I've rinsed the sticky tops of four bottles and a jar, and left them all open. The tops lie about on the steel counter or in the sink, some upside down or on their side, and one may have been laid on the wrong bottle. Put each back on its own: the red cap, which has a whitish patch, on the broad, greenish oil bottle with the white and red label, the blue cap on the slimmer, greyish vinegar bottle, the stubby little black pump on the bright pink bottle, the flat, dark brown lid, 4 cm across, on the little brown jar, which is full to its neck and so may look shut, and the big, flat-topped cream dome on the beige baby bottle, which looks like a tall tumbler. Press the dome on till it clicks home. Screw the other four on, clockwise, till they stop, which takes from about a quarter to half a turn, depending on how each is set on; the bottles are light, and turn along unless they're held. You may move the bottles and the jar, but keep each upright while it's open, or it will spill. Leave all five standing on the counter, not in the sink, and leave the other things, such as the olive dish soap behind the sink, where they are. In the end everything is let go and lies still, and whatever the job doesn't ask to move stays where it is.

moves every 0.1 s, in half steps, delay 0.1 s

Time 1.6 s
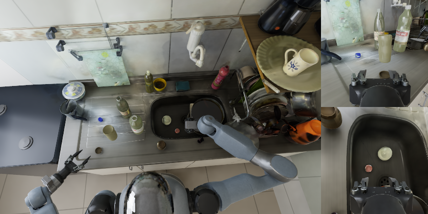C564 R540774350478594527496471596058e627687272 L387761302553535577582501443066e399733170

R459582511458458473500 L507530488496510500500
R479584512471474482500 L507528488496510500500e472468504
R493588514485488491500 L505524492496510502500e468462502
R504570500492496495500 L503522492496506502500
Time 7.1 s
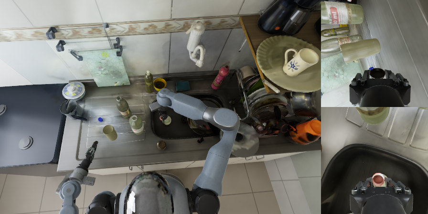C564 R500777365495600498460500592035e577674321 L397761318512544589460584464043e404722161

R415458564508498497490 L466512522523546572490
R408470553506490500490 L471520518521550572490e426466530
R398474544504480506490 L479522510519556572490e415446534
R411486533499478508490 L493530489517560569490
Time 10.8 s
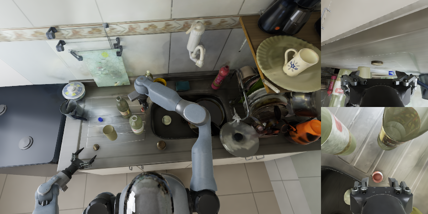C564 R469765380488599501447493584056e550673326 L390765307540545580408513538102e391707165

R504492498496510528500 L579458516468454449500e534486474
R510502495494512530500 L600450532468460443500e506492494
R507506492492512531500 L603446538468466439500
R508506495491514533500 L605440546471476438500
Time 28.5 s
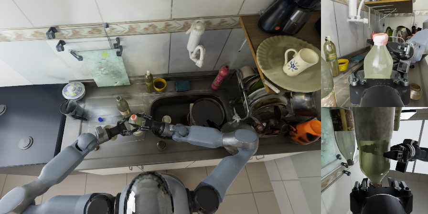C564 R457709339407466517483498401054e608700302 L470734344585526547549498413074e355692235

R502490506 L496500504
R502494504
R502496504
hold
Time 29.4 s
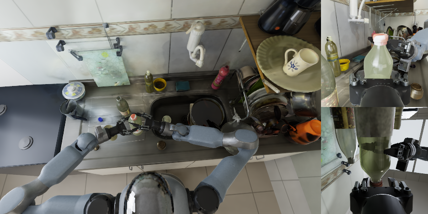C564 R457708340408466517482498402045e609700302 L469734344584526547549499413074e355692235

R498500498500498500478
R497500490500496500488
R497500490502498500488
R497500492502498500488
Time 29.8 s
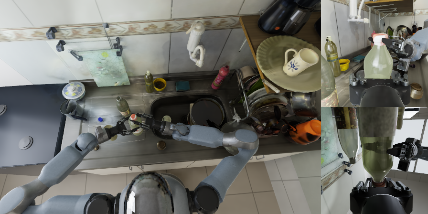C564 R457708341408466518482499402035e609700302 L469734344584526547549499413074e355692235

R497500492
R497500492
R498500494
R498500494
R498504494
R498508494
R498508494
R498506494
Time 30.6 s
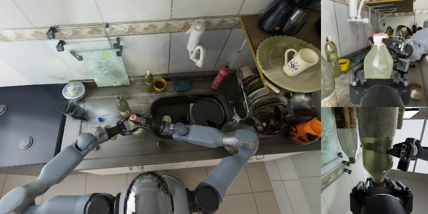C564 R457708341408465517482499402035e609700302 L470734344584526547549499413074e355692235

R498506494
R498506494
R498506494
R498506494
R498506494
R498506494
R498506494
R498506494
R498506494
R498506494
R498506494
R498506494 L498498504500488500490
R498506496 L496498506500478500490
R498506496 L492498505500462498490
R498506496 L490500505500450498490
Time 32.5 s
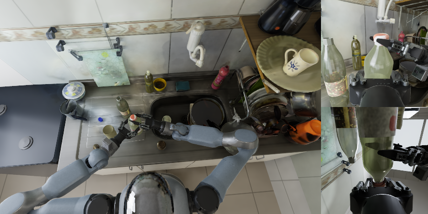C564 R457708340408465516483500401035e608701302 L467734346553526581583499445074e355693231

R500508498 L496500502500490500490
R500508500
R502508500 L496500504
R502506500 L496500504
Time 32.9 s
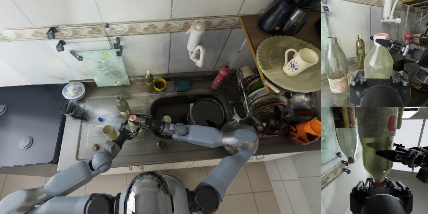C564 R457708340408465516483500401035e608700302 L467734346550526583586499448074e355693233

R500506500 L496500504
R500506500 L496500504
R500508500 L496500504
R500508500 L496500504
R502506500 L496500504
R502506500 L496500504
R500506500 L496500504
R500506500 L496500504
R500506500 L496500504
R500502500498498498490 L496500504
R500498500 L496500504
R502494500 L496500504
R502490500 L496500504
R500490500e504512494 L496500504
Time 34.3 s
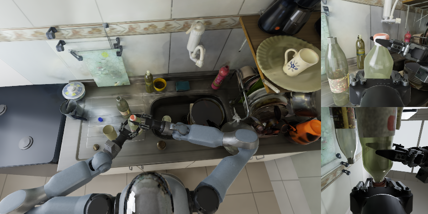C564 R457708340407467515484499401035e609700302 L467734346550526583586499448074e355693233

R502490500e502512494 L496500504
R502492500 L496502502
R502492500 L496502502
R502492500 L496502502
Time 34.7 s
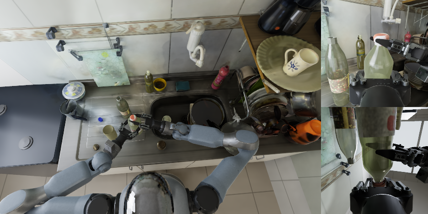C564 R457708340407467515484499401035e609701301 L467734346550526583586499448074e355693233

R502492500 L498502502
R502492500
R502492500
R502492500 L496502502
R502492500 L496502502
R500492500 L498502502
R500492500 L496502502
R502492500 L496502502
R502492500500498502540 L496502502
R500492500500498502540 L496502502
R502496506500502502540
R503504512500504500536 L506500496
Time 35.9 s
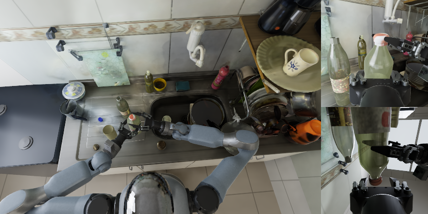C564 R457706339407466514486499401069e609701301 L465734347549525583586500449074e355693233

R501504508500502500524 L506500496
R502504506498500500513 L506500496
R502504504 L506500496
R502502502 L504500496
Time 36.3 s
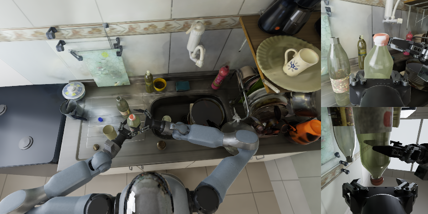C564 R457707340407466514485499401098e609701301 L465734347549525583586500449074e355693233

R500502502 L504500496
L504500496
R516498499 L502490498
R531494494 L500480500
R557488492498498500500 L486444503
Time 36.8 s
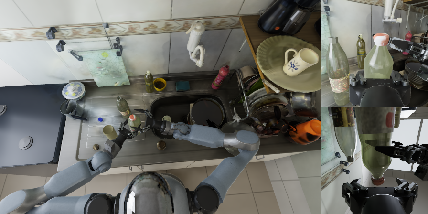C564 R459707340407466515485499401098e611701299 L466734346550527583586499449074e355693232

R573484487494496500500 L473410508504498498490
R554498508472482500500 L459384511506496498490
R525510520452464500500 L453380511506496500490
R509520541440458497500 L445372514508496501490
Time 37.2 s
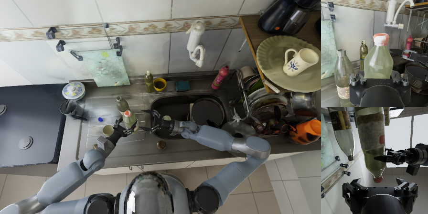C564 R470706339406468509496482402098e617698292 L460719346549528582586497449074e356693222

R500522550432458493500 L441376514506496500490
R496524550429462491500e460476551 L429378517508494501490
R496524550429466489500e456470551 L425382514508496501490
R493530544427470486500 L406404517506496500490
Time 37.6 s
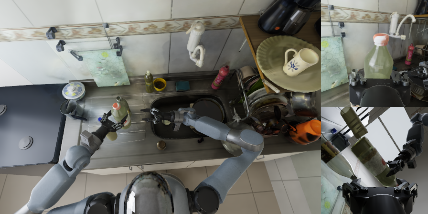C564 R470711345404473495522435427098e611696300 L450697347549528583586498450074e357696214

R489530541423476486500 L392420518506496498490
R485530535421484486500 L381464531
R484528531421490486500 L381498541504498498490
R482524521419498488500 L397538560
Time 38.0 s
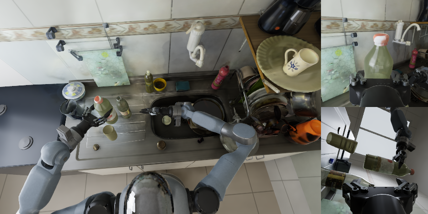C564 R467717353402479494522404481098e604693306 L431687350549526583586500449074e358699210

R481520517419506490500e496462504 L410554575500498498490
R480514504418512494500e502458498 L438572578
R478512498420516496500 L446578582
R477510492420522502500 L460588579
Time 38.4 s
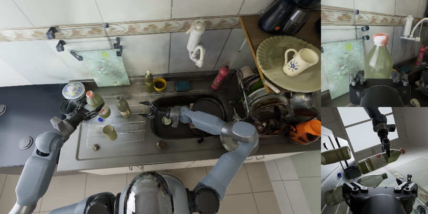C564 R463721359402487516519413546099e604687307 L417702367550526582585499448074e357695216

R477508492421528504500 L462590577
R473510488423530506500 L466592576
R471512488423534508500e502506500 L468594574
R461524489425538508500e481522519 L473586564
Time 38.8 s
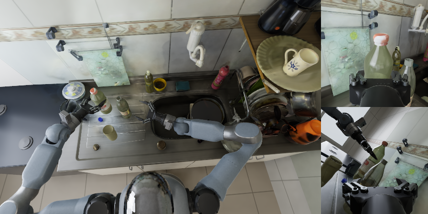C564 R460724362409498542536447577099e604684306 L413718380550526582586498448074e355693227

R455532489429542511500 L474578554
R447550488439540511500 L481554533
R444558492447538510500 L485538513
R460550497464528505500 L490516505
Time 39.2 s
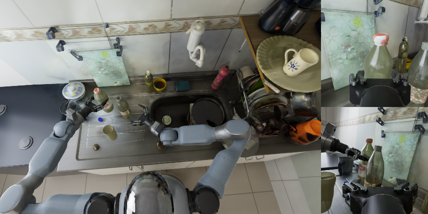C564 R452733363426519565564490576099e595690313 L410733388550526583586498449074e355692238

R472528498482516503500 L494508504
R490516503492508501500 L494500504
R496504502 L494500504
R502498504 L494500504
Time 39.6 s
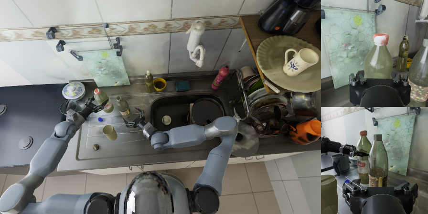C564 R447739363433526569572501570099e586695319 L410734388550526583586498449074e355692238

L494500504
L494500502
hold
hold
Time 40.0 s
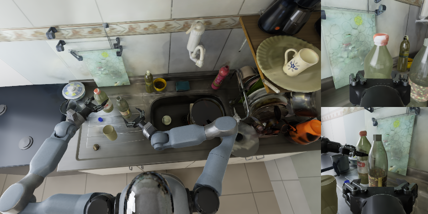C564 R447739363433526569572501570099e586695319 L409734389550526583586499449074e355692238

hold
L498500500500500500531
L500500500500500500531
L500500500500500500524
L502500500500500500508
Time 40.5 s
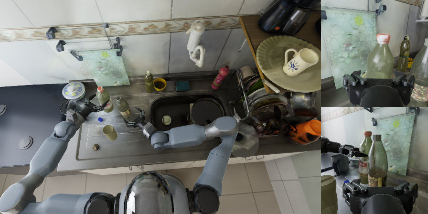C564 R447739363433526569572501569099e586695319 L409734389549526583586499449101e355692238

hold
hold
hold
L495496488
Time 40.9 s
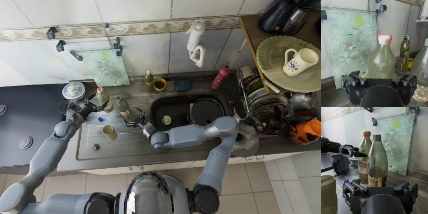C564 R447739363433526569572501569099e586695319 L409734389549526583586499449102e355692238

L488490475498500502500
L472480452494500504500
L467466437494502504500
L461476433494500506500
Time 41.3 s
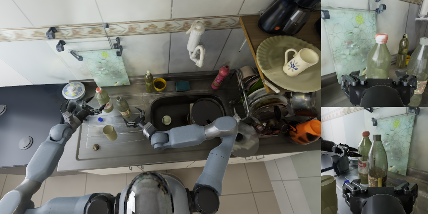C564 R447739363433526569572501569099e586695319 L404733381549530582586498449102e355692230

L463492431491500509500
L467536433487498513500
L470572440487496515500
L482602443489490511500
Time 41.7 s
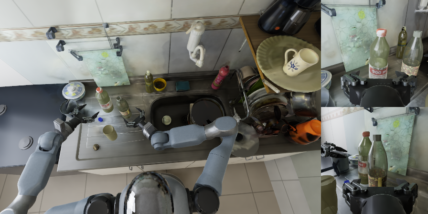C564 R447739363433526569572501569099e586695319 L396737368545540580587502450102e357693216

L486614447491482509500
L498610446488476503500
L502596448484472497500
L507566464486478495500
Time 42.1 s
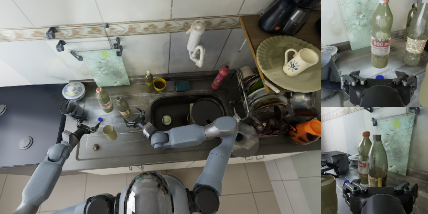C564 R447739363433526569572501569099e586695319 L391761356527549583595502468102e358692209

L510542479488486495500
L507518492494494498500
L506506496
hold
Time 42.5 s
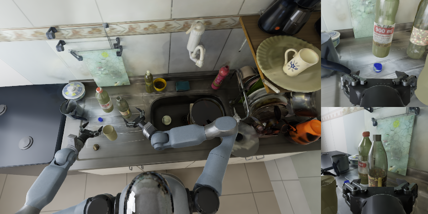C564 R447739363433526569572501569099e586695319 L392767353523553582596499473102e359692208

hold
hold
R487504509 L505508510500500500460
R474508520 L508514521500500500460
R459514537 L509522535500500500462
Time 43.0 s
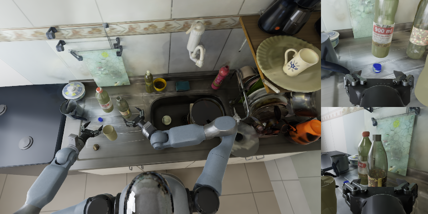C564 R446739364433526569572501569099e584695320 L393768355523553582596499473084e358692210

R452520549 L507528545500498500480
R456520547e448494520 L505528540498498500492
R465518539e453490516 L503526534
R478512526 L500516522
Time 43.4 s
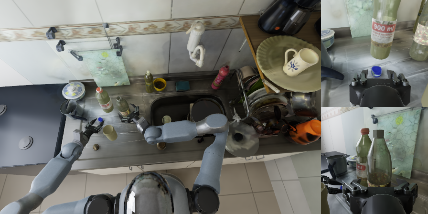C564 R436742373432526569572502570099e575696323 L395772363523553581596499473056e356692220

R489510517 L499510512
R496508506 L496504506
R498506498 L496502504
R498506496 L496500502
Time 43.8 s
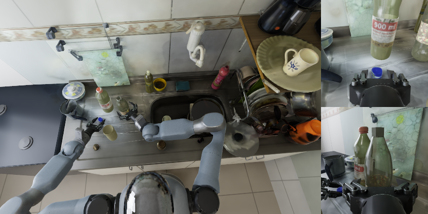C564 R434742376433526569572501569099e572695324 L396774365523553581596499474056e355692224

R498506496
R498506496
R498506496
R500506496
R500506498
hold
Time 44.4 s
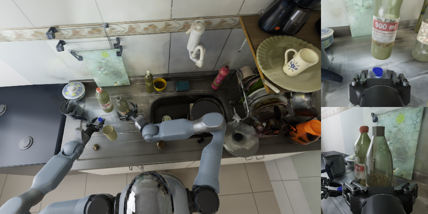C564 R434743376433526569572501569099e572695324 L395774365523554581596499474056e355692224

hold
hold
hold
R500500500500500500460 L500500500500500500464
R500500500500500500460 L500500500500500500464
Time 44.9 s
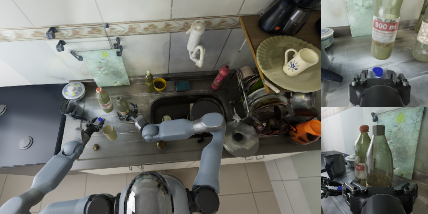C564 R434743376433526569572501569094e572696324 L395774365523554581597499474051e355692224

R500500500500500500464 L500500500500500500474
R500500500500500500483 L500500500500500500489
R500500500500500500485 L500500500500500500489
R500500500500500500485 L500500500500500500489
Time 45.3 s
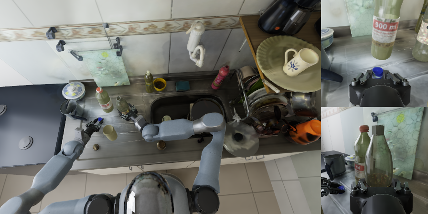C564 R434743376433526569572501569069e572696324 L395774365523554581597499474031e355692224

R500500500500500500485
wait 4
R500498500 L500492500
R500496500 L500482500
R500494500500504500490 L500454500500496496490
R502494500500508500490 L502432500500492494490
R500494500500510500490 L506400500499478486490
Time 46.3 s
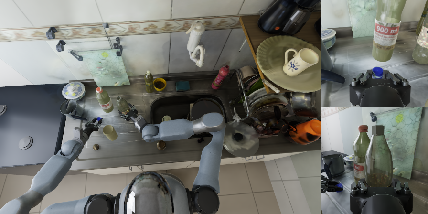C564 R435743376434526571574501568069e571696325 L394769365521554581597497476031e356692221

R498492500500512500490e471490508 L510378497496466478490
R498492500500514502490e467492510 L541376487494464477490
R498492500502514500490 L562390477490466479490
R500496500500516500490 L600422471489480491490
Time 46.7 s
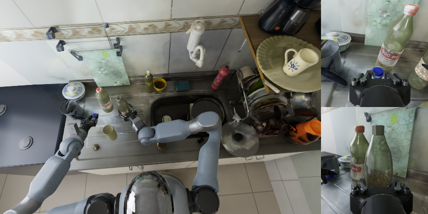C564 R435743376443527578581501559069e565695326 L398746362506559581597479508031e356693220

R500496500500518502490 L622442475488490503490
R500492502500518502490 L626442481491496511490
R498494502500516502490 L615424493497496518490
R498494504500516502490 L599408495503490518490
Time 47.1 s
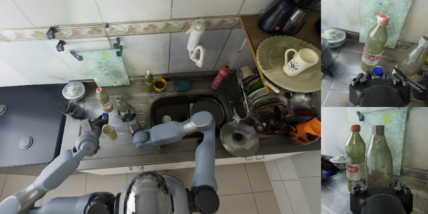C564 R436743376453527584588501548069e557697327 L420735358495565576597487518031e357687241

R500496504500516500490 L587394496509486519490
R500494504502514500490 L573388489513478517490
R500494504502514502490 L567386485517474517490e612254585
R500498504500510502490 L542416505515478515490
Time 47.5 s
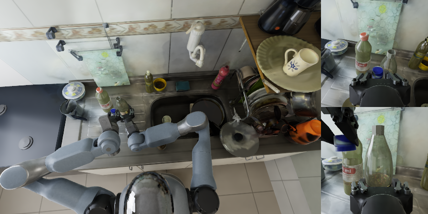C564 R436743377462527588592501539069e551699328 L434717356479561577595495530031e365670266

R498498502500506502490 L516438525513480513490e599352519
R502498504e488490501 L506480529506490506490e557426510
Re492486501 L500500528
L495506516
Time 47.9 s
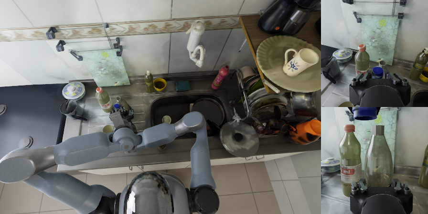C564 R436743377465527590593502536069e548699328 L439708361467554578592499539031e381642272

L500502506e504492498
Le504492496
hold
hold
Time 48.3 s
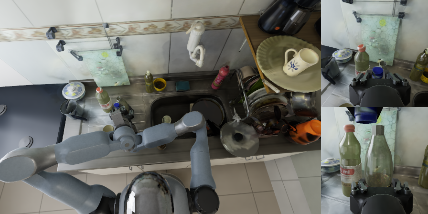C564 R436743377465527590593502536069e548698328 L438709361467554578592499539031e382641272

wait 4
L499488512
L498478524
L499478546
L501484562e523482512
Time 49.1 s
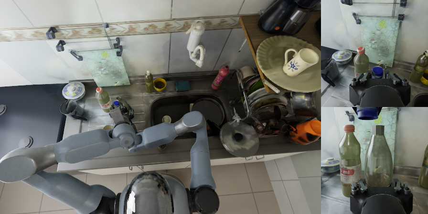C564 R436743377465526590593502536069e548698328 L438706365467554578592499539031e383641273

L500498554e523484514
L495504540
L498514522
L497522508
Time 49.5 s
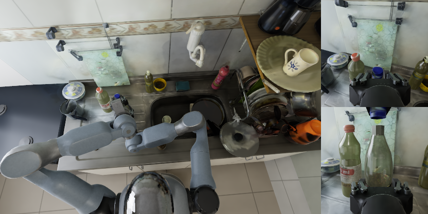C564 R436743377465526590593502536069e548698328 L438706375467553578592499539031e386639275

L500524500
L500528498
L502532498
L502534498
